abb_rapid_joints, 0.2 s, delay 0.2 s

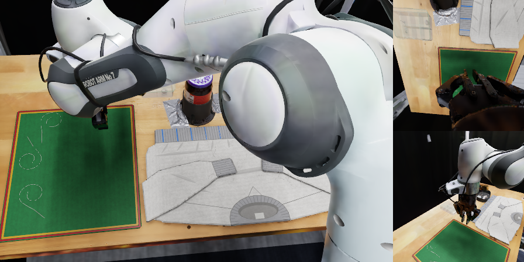R joints 3 32 32 -106 -26 134 -49, 548 340 112, 3 -1 -100, -99 -12 -2, 19. Camera -8 214 856, 57 -10 -81, -6 -100 8
MoveAbsJ [2.8,32.2,32.4,-105.7,-25.9,133.5,-49.3], vmax, fine, tool0;
g_MoveTo 18.9;

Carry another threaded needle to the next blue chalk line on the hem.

MoveAbsJ [5.3,41.9,34.8,-93.6,-29.9,127.9,-70.0], vmax, fine, tool0;
g_MoveTo 19.3;
